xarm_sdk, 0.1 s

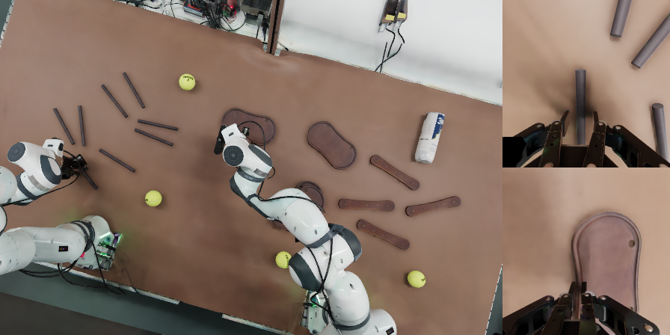R 557 12 28, 31 -1 -95, 95 0 31, 9. L 230 655 16, -10 -15 -98, 83 -56 0, 36. Camera 367 -64 1436, 6 1 -100, 28 -96 1
right.set_servo_cartesian([556.9, 12.0, 28.3, 162.2, 0.5, 89.9])
right.set_gripper_position(88)
left.set_servo_cartesian([229.9, 655.1, 16.2, -180.0, 10.1, 56.2])
left.set_gripper_position(361)

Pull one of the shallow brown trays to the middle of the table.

right.set_servo_cartesian([557.0, 12.0, 28.4, 162.2, 0.4, 89.9])
right.set_gripper_position(1)
left.set_servo_cartesian([228.1, 652.9, 17.6, -180.2, 10.2, 56.2])
left.set_gripper_position(357)
